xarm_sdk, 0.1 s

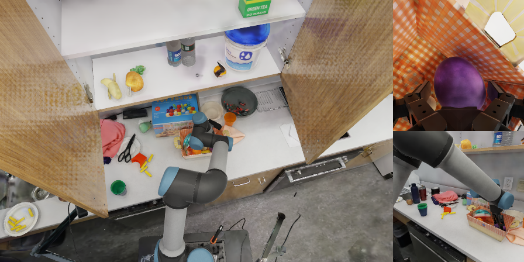R 596 -249 53, -21 -30 -93, -79 -51 34, 85. Camera 6 17 1431, 46 -12 -88, -25 -97 0
arm.set_servo_cartesian([595.7, -249.0, 52.9, 160.1, -7.6, -54.5])
arm.set_gripper_position(848)

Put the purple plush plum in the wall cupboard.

arm.set_servo_cartesian([592.1, -251.5, 42.3, 160.0, -7.4, -54.4])
arm.set_gripper_position(450)
